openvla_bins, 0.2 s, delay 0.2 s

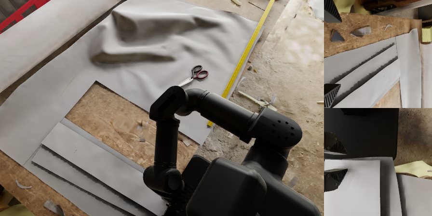R 37 408 917, -6 47 88, -87 -46 18, 29. L -306 468 789, -52 -35 78, 75 -63 22, 108. Camera 1034, 0 -38 -93

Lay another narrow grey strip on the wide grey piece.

130 124 125 128 129 128 70 128 128 128 128 128 128 255
